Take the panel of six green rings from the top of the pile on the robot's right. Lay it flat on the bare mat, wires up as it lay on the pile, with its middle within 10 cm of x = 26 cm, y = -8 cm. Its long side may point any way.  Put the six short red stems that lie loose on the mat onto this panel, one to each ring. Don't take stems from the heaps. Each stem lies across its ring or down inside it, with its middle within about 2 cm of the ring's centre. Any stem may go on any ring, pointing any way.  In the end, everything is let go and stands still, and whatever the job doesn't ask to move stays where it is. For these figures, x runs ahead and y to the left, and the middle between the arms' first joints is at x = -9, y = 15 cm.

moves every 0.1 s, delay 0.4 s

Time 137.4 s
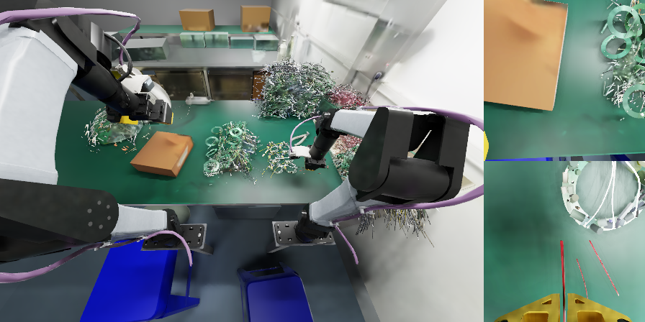C553 R573626332499600499521501598000 L434568339503589545600498497093

R467485513500501500500
R470485511
R481485507
R485487504500502500500
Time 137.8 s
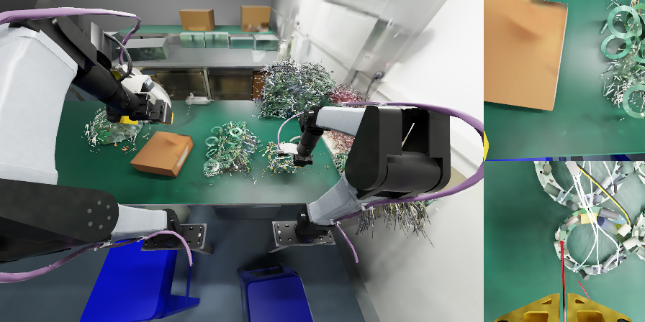C553 R562626337500600499519501598000 L434568339503589545600498497093

R486488503
R485489504
R485488505
R487488505501500500500
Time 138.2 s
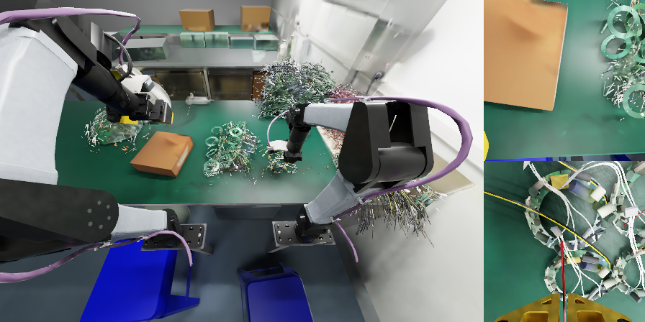C553 R554626341500600499517501598000 L434568339503589545600498497093

R488487506
R488488506
R488488507
R490487506
